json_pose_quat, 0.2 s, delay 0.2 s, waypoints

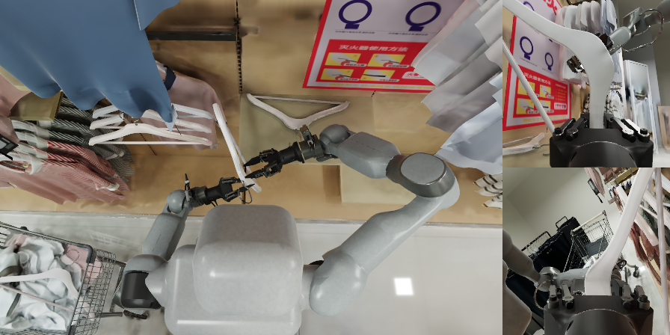R 364 -15 246, -29 92 -25, 83 11 -55, 64. L 363 -29 129, 24 -93 27, -97 -26 -3, 25. Camera -9 -47 1312, 34 2 -94, 2 -100 -1
{"right": {"position": [0.364, -0.015, 0.246], "rotation": [0.579, -0.635, -0.471, -0.201], "gripper": 0.064}, "left": {"position": [0.363, -0.029, 0.129], "rotation": [0.477, 0.471, -0.378, 0.638], "gripper": 0.025}}

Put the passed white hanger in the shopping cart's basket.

{"right": {"position": [0.373, -0.038, 0.262], "rotation": [0.574, -0.637, -0.472, -0.204], "gripper": 0.065}, "left": {"position": [0.363, -0.028, 0.129], "rotation": [0.476, 0.470, -0.376, 0.642], "gripper": 0.000}}
